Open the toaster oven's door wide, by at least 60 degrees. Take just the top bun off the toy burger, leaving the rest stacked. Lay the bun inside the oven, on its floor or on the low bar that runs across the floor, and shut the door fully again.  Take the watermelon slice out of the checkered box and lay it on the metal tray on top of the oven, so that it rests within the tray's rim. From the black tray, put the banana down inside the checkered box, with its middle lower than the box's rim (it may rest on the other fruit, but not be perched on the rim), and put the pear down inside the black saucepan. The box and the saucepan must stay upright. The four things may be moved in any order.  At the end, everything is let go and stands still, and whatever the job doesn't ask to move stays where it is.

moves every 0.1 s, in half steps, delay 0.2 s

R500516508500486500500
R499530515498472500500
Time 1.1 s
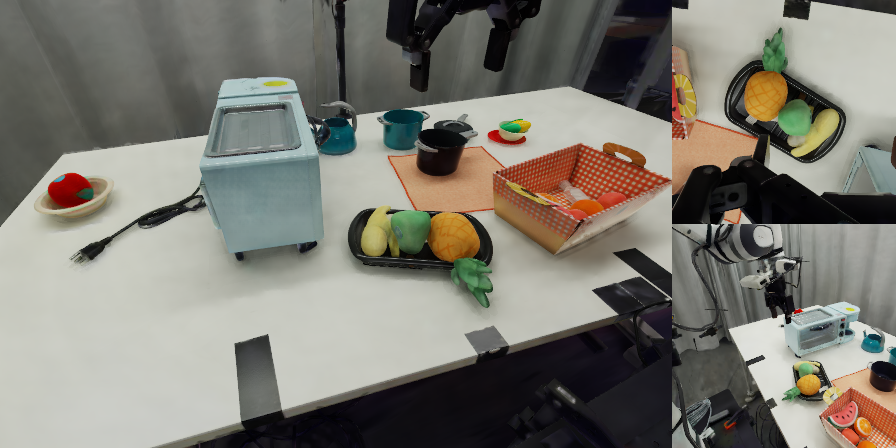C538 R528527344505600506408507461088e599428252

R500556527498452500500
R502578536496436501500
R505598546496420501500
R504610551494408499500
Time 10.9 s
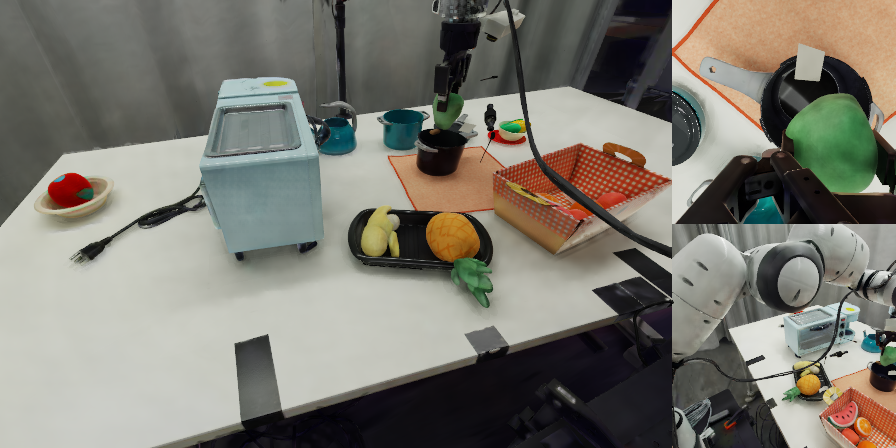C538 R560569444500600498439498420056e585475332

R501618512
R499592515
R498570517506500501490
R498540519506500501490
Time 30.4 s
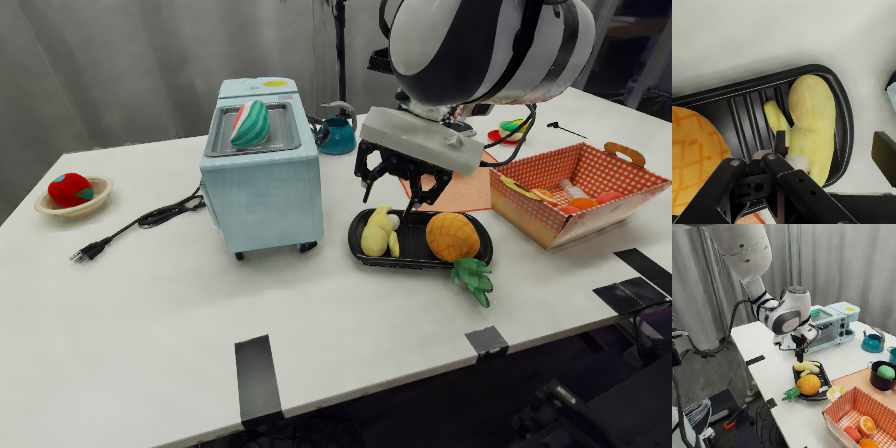C538 R515581365475597508409474533066e581439296

R501496498
hold
hold
hold
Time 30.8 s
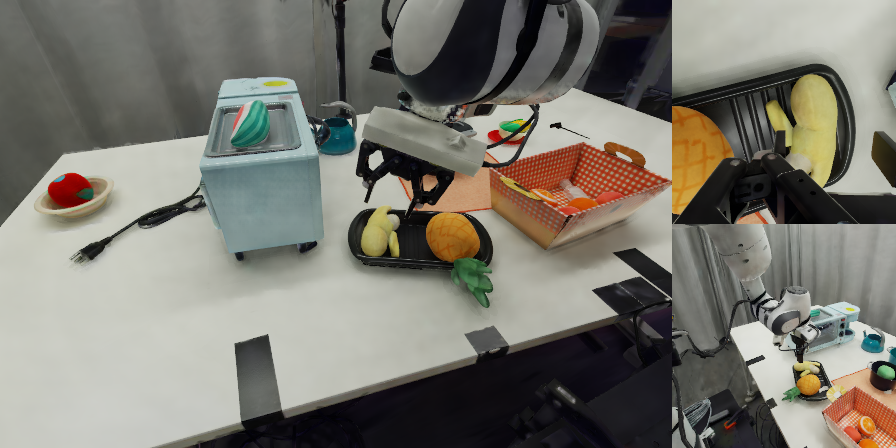C538 R516581365475596509409474533066e582439295

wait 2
R492532502
R484564504
R477594507
R468616512
R467610518
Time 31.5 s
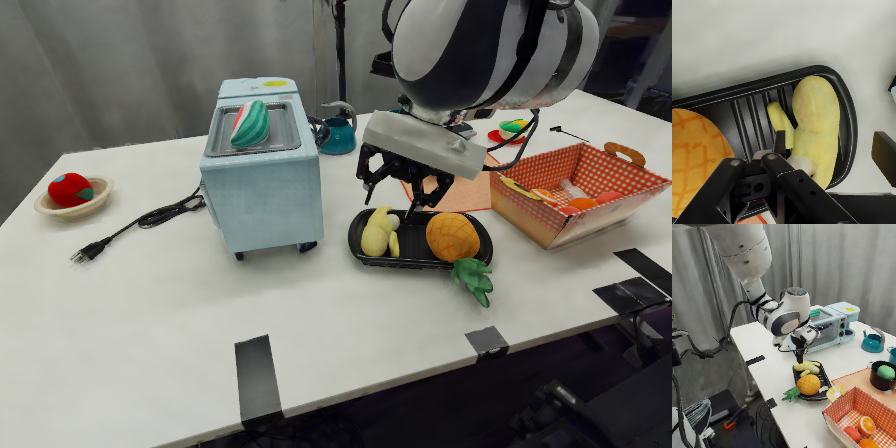C538 R516582365475596509409474533066e582439296

R469594524
R475564526
R481540525
R487522524
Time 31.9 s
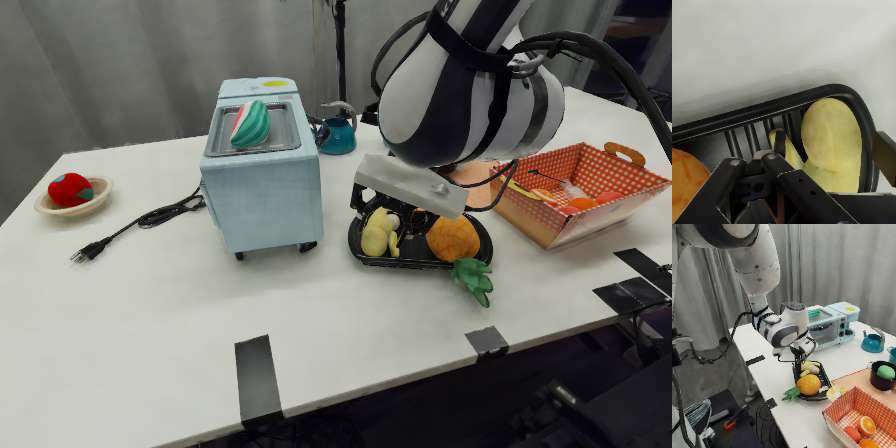C538 R513596363475596508410474534066e576447305

R490514521
R493512514501500498460
R496510507500502498460
R498508500500502498460
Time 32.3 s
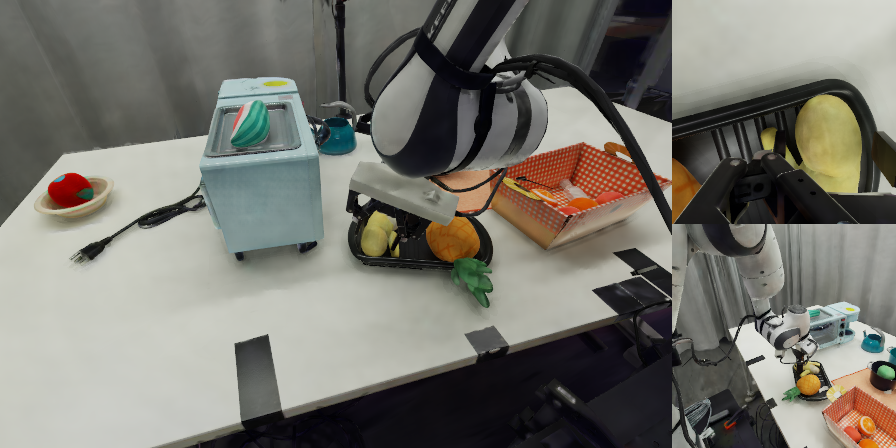C538 R512599366475596509409473533064e574450308

R500504498498502500460
R501502498498502500460
R501502498498502500461
R501500498500502500461
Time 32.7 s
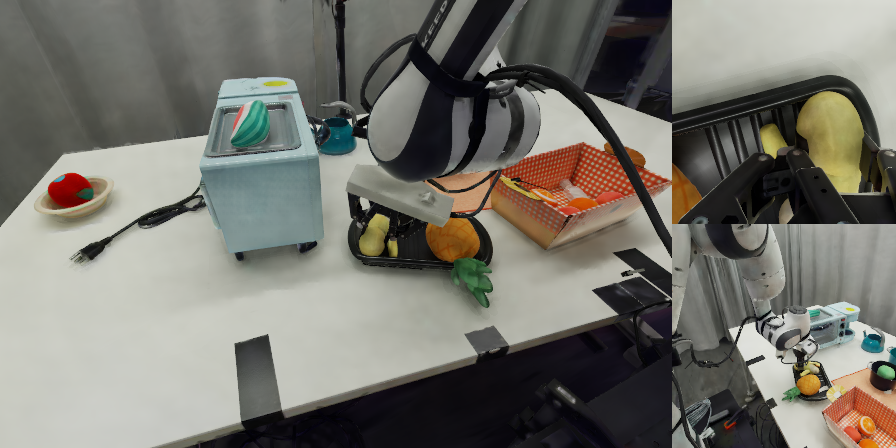C538 R511600367476597509409474533039e573451309

R501500496500502500461
hold
R501500498
R501500498
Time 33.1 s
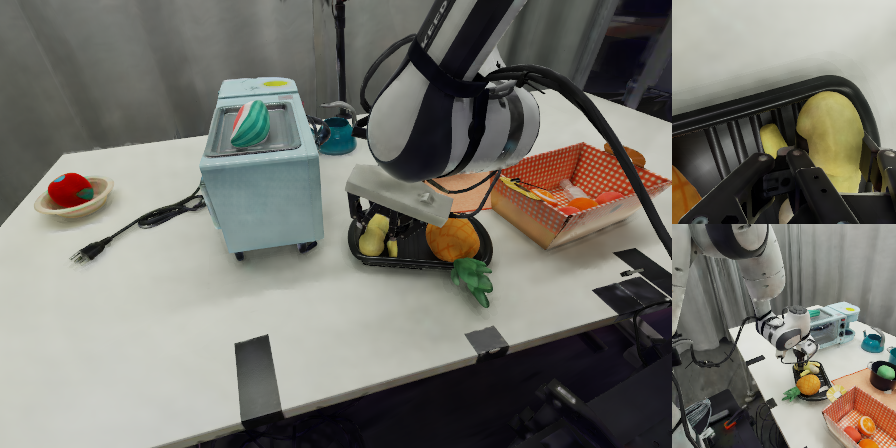C538 R511600367476597509410474534039e573451309

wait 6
R503464497
R506428499
R536382504495498497490
R565346505491498496490
R604330513486498493490
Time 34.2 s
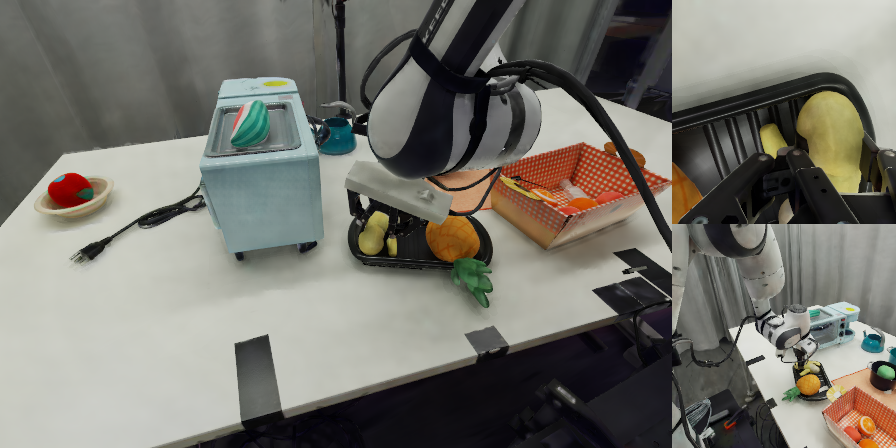C538 R511597367475596509410474534039e575449307

R631332514486498493490
R649352512484496493490
R659374512484494493490
R665404513482492494490
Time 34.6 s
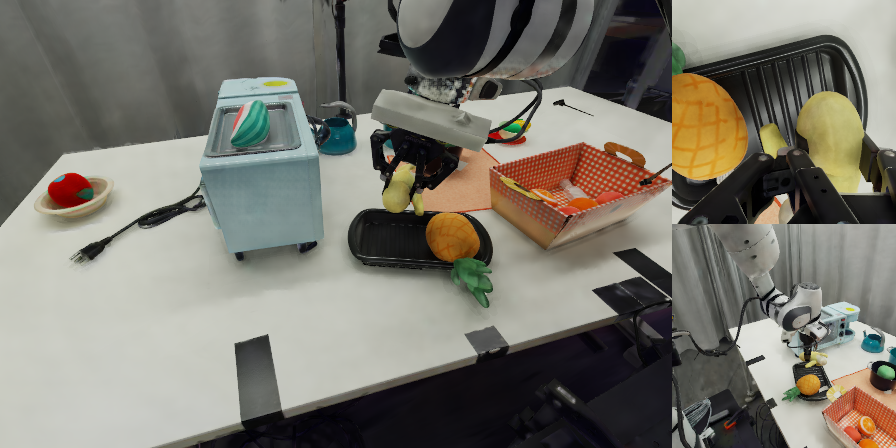C538 R524576372479598504409479537039e584439295

R666424516483492496490
R668448522483492496490
R669464528485492495490
R668478534485490495490
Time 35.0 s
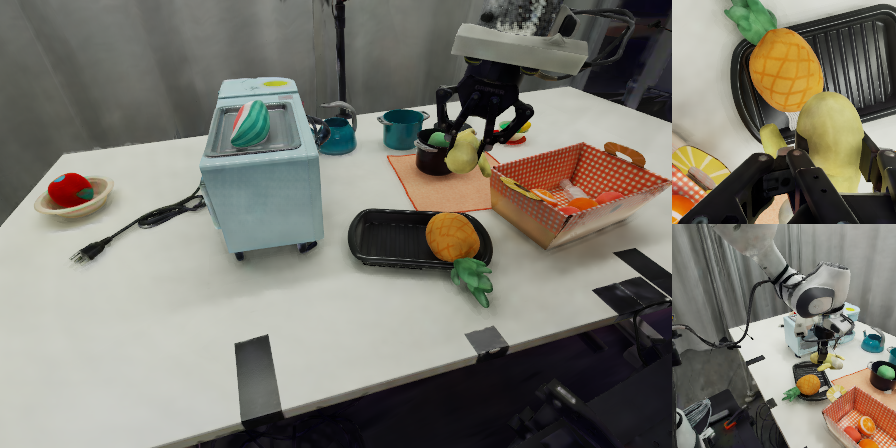C538 R550563375484599495409487538039e593433286

R667488539485490497490
R666498541485490497490
R665508546485490497490
R655518548485490497490
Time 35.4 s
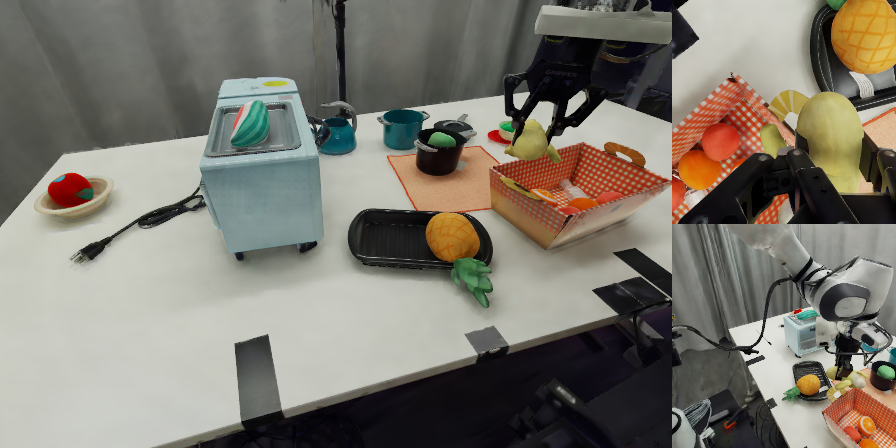C538 R577561379488599488408493538039e598433287

R645524548485490497490
R619526544485490499490
R598524541488490501490
R557514532490492502490
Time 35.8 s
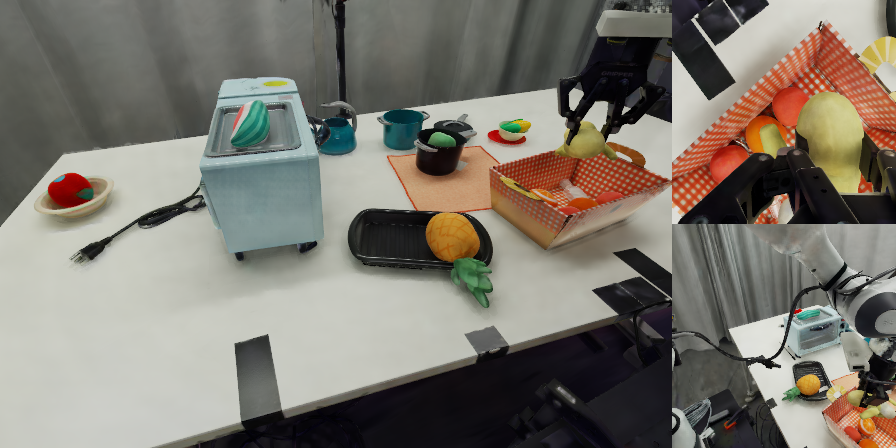C538 R600564383491598483407498538039e602435293

R526502525494492501490
R506492517497492503490
R499486513499492502490
R496484509499492504490
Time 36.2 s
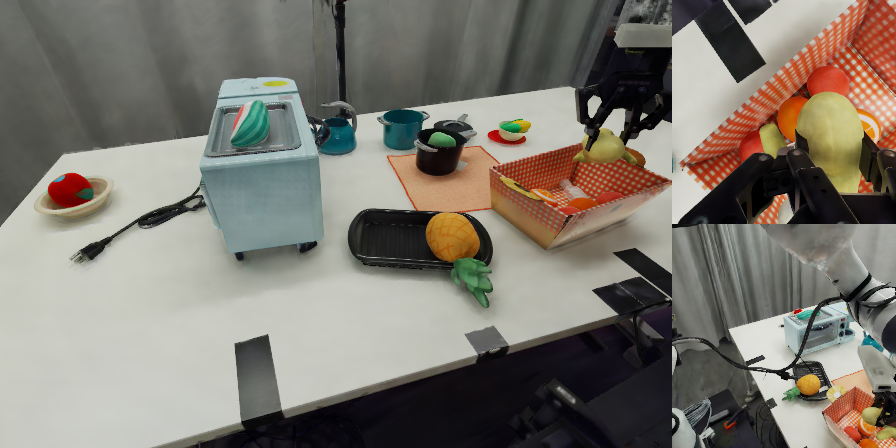C538 R612569387492597478407501537039e605439301

R496486509499492504490
R497488507499494504490
R497494505
R497498503
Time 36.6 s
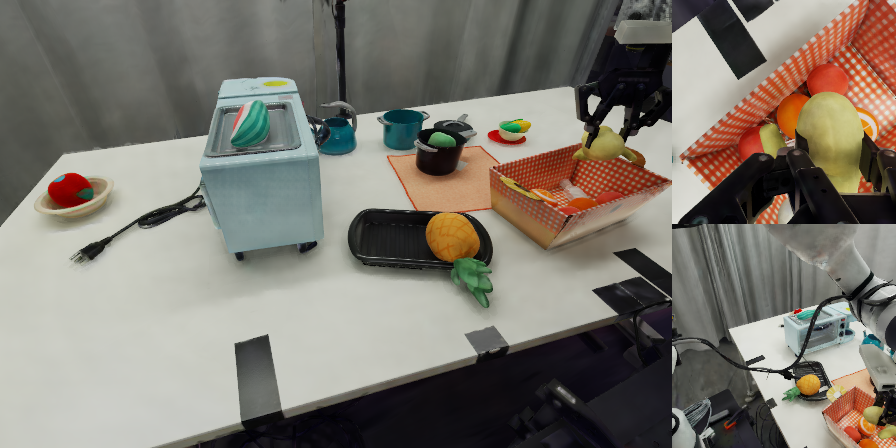C538 R612567387492597478406501535039e605439301

hold
R498504500
hold
hold
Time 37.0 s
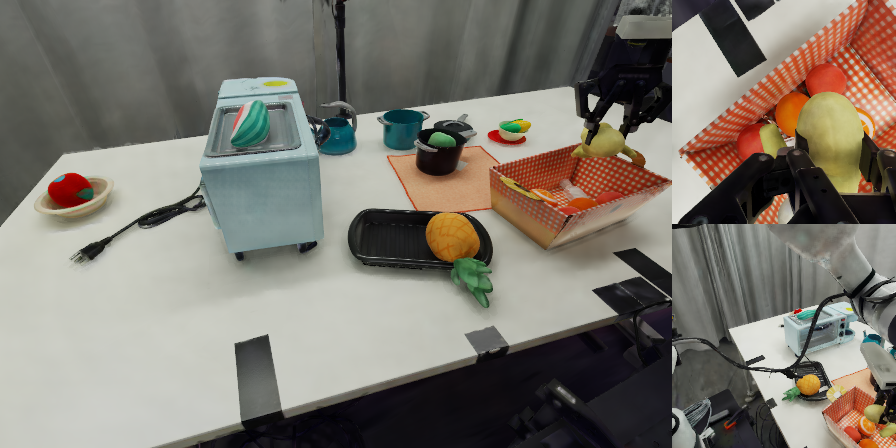C538 R612567388492597477406500533039e605439302

hold
hold
hold
R497518507500508500490
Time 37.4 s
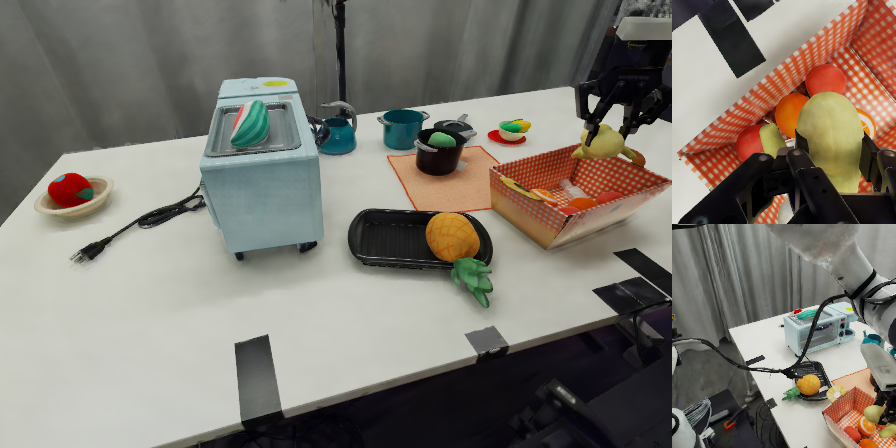C538 R612567388491597477406500534039e605440302

R495538514500514500490
R497570515500514498490
R499596515501512498490
R501604512501510496490
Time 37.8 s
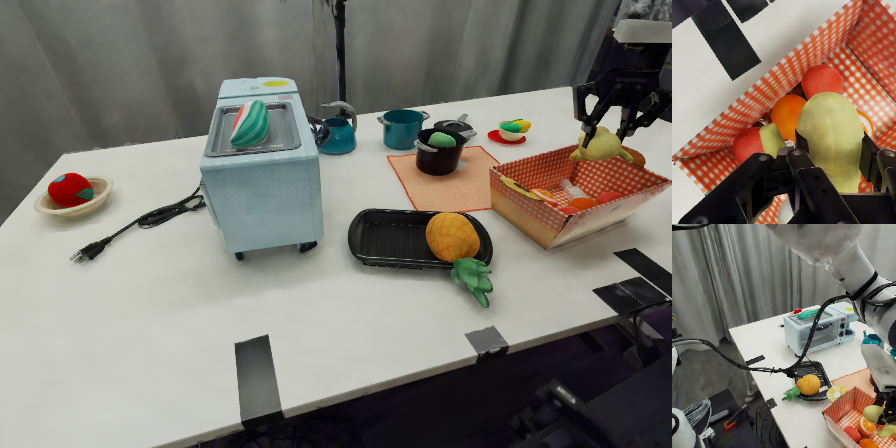C538 R611569388490597477407499536039e605441304

R502600510501508496490
R502578508501506496490
R500558510503506497490
R500532510503504497490
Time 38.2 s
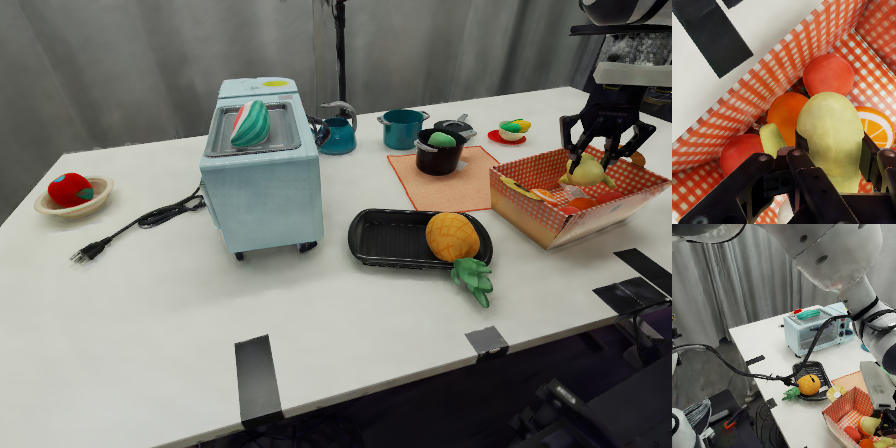C538 R611584389489597476408499538039e605446311

R500514510
R502504508
R502502508
R501502506503504497527
